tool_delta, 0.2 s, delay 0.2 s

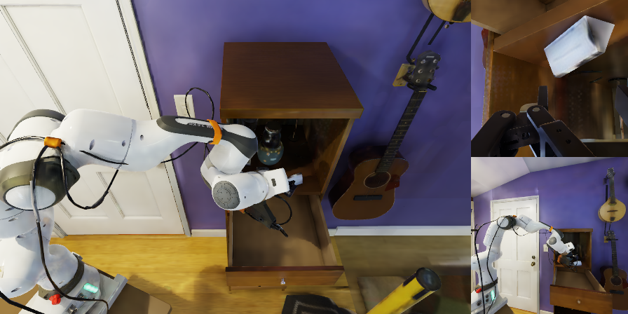R 167 700 566, 55 57 61, -74 0 67, 60. Camera 401, 0 72 69, 100 0 0

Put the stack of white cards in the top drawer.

R502506542510483506506
